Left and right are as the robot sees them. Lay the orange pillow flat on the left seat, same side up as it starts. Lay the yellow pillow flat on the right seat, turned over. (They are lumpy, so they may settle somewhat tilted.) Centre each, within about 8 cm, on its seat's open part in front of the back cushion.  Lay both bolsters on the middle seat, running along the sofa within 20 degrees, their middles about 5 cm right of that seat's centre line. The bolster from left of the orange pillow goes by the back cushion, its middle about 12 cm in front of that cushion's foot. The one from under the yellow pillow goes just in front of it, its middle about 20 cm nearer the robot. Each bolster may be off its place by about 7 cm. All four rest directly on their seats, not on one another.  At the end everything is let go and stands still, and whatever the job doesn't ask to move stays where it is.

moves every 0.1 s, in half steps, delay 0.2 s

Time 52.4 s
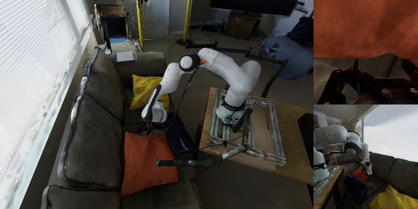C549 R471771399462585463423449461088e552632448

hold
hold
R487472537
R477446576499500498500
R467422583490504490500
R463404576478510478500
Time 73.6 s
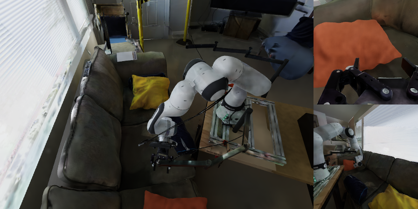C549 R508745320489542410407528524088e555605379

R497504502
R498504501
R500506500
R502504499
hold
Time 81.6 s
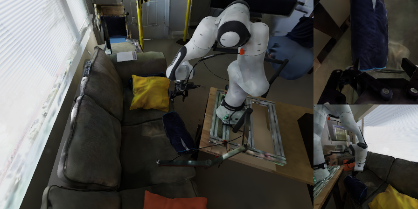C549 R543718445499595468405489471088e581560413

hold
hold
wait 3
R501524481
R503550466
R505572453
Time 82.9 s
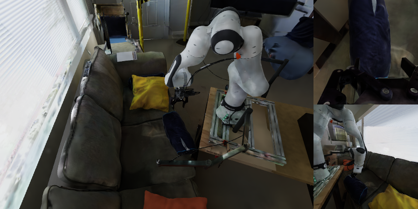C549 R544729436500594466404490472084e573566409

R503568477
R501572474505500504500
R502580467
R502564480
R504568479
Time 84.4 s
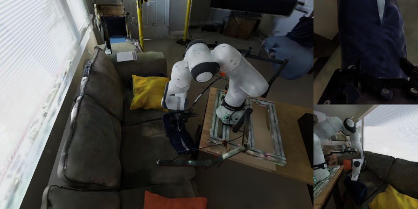C549 R546764416500594466404491473082e552596401

R499528505
R499524505
R500522507
R500522507
R500518507
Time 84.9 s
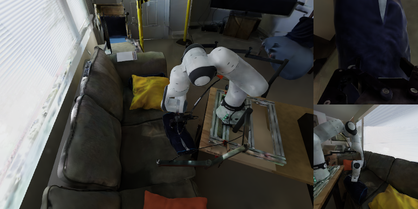C549 R545769415500594466404490473082e550600400

R499514510504498502460
R499510510504498502460
R498510508504498502460
R490510503503498505460
R482510501501498506460
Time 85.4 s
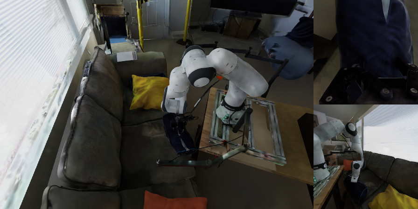C549 R547771415501594467404492473066e549602400

R475512496500498507460
R472514495500498507460
R482518497500498507465
R487522498500498504472
R487522498500498504473
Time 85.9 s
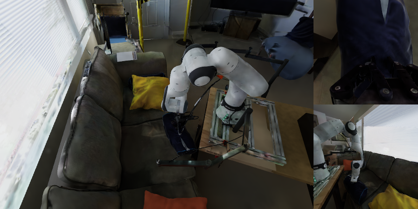C549 R547769415500595468404491474027e550600400

R487522498500498504473
R487522498
R487522498
R487522498
R487522498
R487522498
R487522498
R487522498
R487522498
R487522498
R487522498
R487522498
R487522498
R474494494
R460468491
R433464483499498503490
R404466477498500501490
R390470473
R388474474499502498490
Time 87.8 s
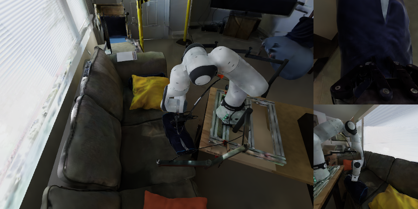C549 R544768415501594467404492474027e550599400

R397480476
R402484478501502495490
R406488478501502495490
R409492478500502493490
R409496478499502491490
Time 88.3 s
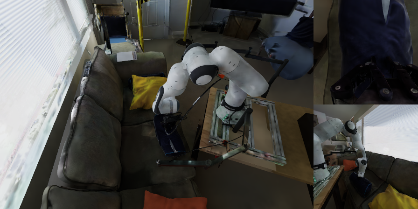C549 R523765410502594465403493476026e551599399

R408498481498500492490
R407498482498500492490
R406500480498500492490
R403500480498500492490
R402500478498500492490
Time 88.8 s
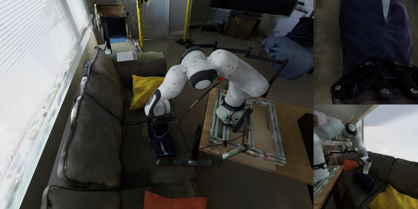C549 R508765406505593464403497478026e550602397

R402500478498500492490
R402498478499500491490e487550498
R401498476499500491490e488554502
R401498476498500492490
R399498477496502493490
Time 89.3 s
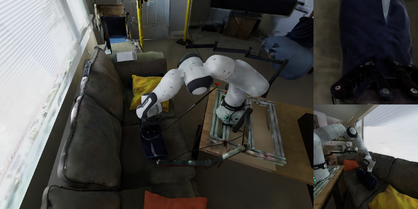C549 R489765401509592463402501480026e548611396

R399498480495502491490
R399498480495500491490
R404502481497500490490
R412508483497498490490
R427512484497498490490
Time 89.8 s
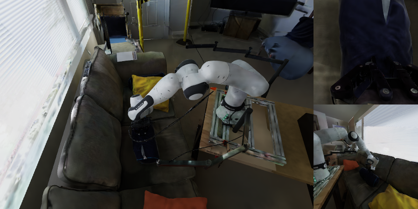C549 R471765397511592462402505483026e546622398

R439512486497496490490
R452512488497496490490
R459512489499496491490
R466508489498494492490
R470506487499494494490
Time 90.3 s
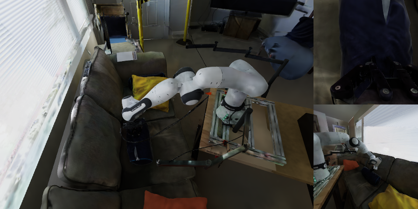C549 R460768395515590460402510484026e545637404

R473508485500494496490
R476510486500494496490
R480512486500494496490
R485512486499494498490
R490512487
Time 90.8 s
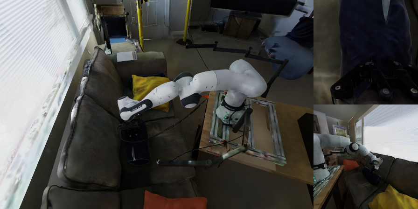C549 R456769395519590460402514484026e547649409

R494510485
R496510484
R498510485
R498508485
R498506485
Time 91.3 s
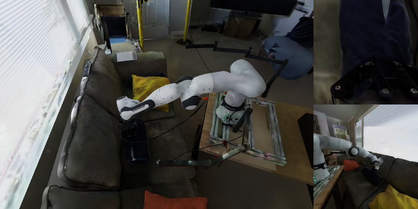C549 R454770395520589459402514484026e551660415

R498506485
R499506487
R499506487
R499506487
R501506486501496502536
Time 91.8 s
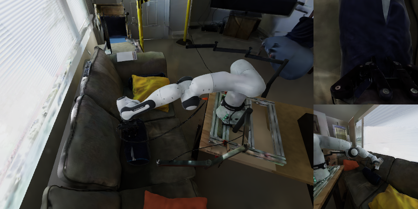C549 R454770395519589459402514483026e551661415

R501506486501496502536
R501506486501496502535
R502506487501498502527
R501504490501498502519
R500502493500498500510
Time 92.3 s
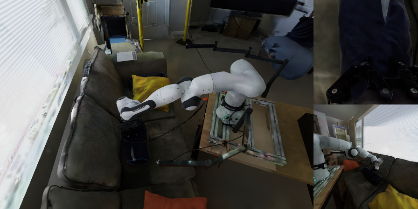C549 R454770394519589459402513483047e551662415

R500500496
hold
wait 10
R505454518
R510408533
R521368553500498500500e444252438
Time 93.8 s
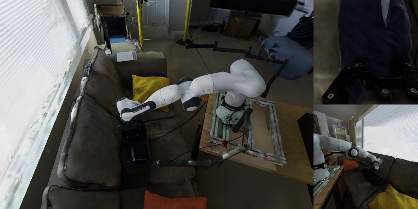C549 R454770393519589460402513482061e552663415

R533328566501496497500e453224442
R555354552498500492500e468262452
R613392576501500481500
R652482572500502472500
R660542558499504470500
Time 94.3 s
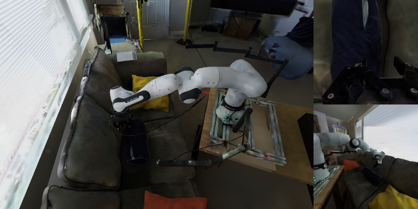C549 R439743398508593463403499477061e545638410

R630554529498502476500
R583488533501494490500
R556432553505486501500
R548392583509478508500
R550394591510476510500
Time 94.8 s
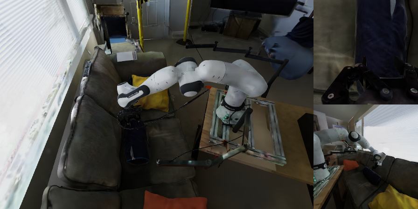C549 R458746411518592465403511478061e545622407

R556414586510476510500
R559440575510476510500
R553464548508480507500
R550472547508478507495
R547474554511476507495
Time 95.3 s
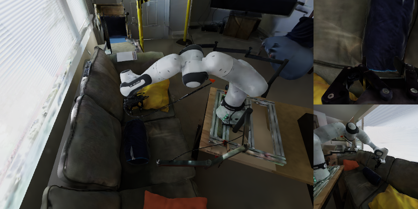C549 R461732429515595474406506467061e547607407

R545470566512474509500
R538472550508478507500e519448510
R539470552508478507500e521446513
R537468557509476508500
R539466568509474511500
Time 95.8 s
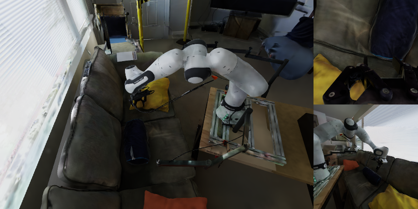C549 R468729443512598485411504455056e550599407

R534470552505478509500
R536468555507478508500
R534468559508476509500
R534468568510474510500
R532472551507478508500
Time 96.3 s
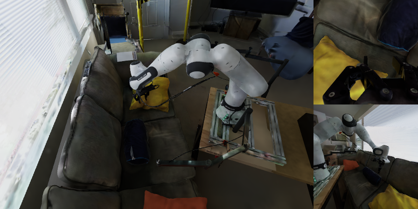C549 R472725457507600494417503444056e552594408

R531472554507478508494
R531470558508476509494
R533468569509474511500
R528472553505478509500
R529470555505478509500
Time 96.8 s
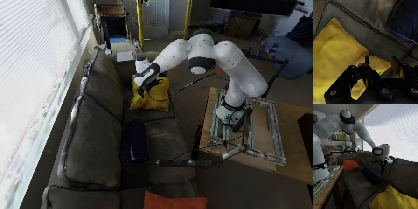C549 R476722469502600502424503435050e554590410

R528468558508476509500
R529468566509472511500
R523472549506478510500
R524474551506476510500
R522474554507476512500
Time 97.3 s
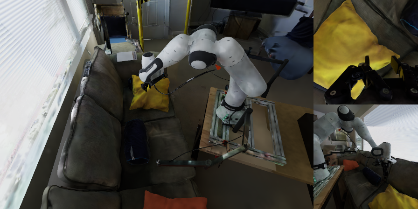C549 R482718486494599511434504425050e556585415

R524474562507472512500
R519478545504478511500e530468552
R519480549504478511496
R517480555504478511500
R521480564507474512500
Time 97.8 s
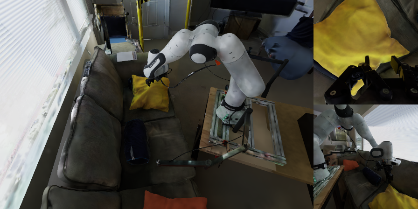C549 R488715500488598517444507417050e559583422

R514484549503480510500
R515488551504480511500
R515492554506478510500
R518494563507476512500
R512494549505482509500
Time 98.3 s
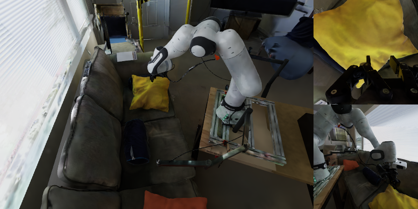C549 R492714512482596521453510412046e561581431

R515498554505482509500
R511502560505482509500
R510508570508480509500
R504506560505484509500
R506516566507484508495
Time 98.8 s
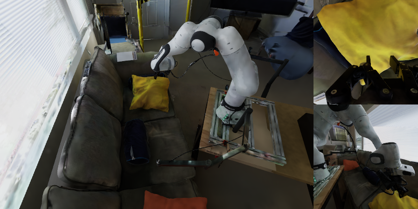C549 R499715525476594524464515408046e565582442

R503524570507484508495
R505532578509484508500
R500528564507488508500
R503534570507488505500
R501536573507488505500
